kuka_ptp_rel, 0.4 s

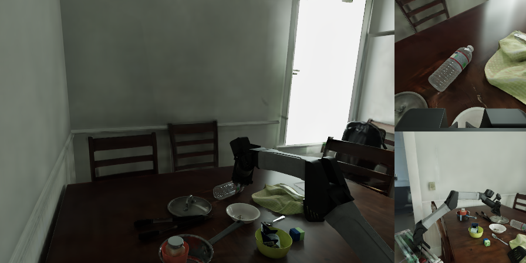R joints -23 148 141 -31 28 31, 581 -305 140, 46 -70 -55, -88 -46 -15, 11. Camera 119 568 572, 60 -77 -22, -78 -62 3

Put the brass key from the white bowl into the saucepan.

PTP_REL {A1 0.08, A2 3.06, A3 -0.44, A4 -0.77, A5 -1.52, A6 -1.57}
GRIP(32.0)
